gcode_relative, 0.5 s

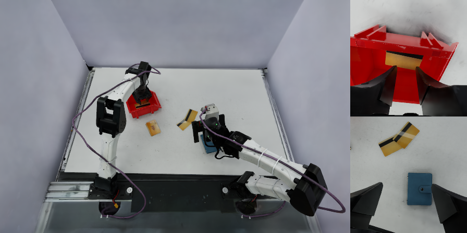R 247 -133 132, 75 20 -63, 26 -97 1, 95. L 471 189 59, 27 17 -95, 50 -86 -1, 35. Camera -164 9 946, 51 0 -86, 0 -100 0

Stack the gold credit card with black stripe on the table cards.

T2 G91 G1 X-19.5 Y-8.4 Z31.6 A4.7 B-8.1 C-7.5 S70.1
